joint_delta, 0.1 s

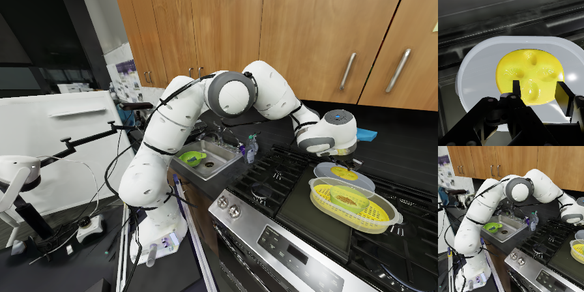R joints -16 36 1 -95 35 166 134, 791 -226 342, 63 -2 -77, -2 -100 1, 45. Camera 40 -426 753, 40 79 -47, 88 -47 -4

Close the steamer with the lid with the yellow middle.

R508508492510497501512501
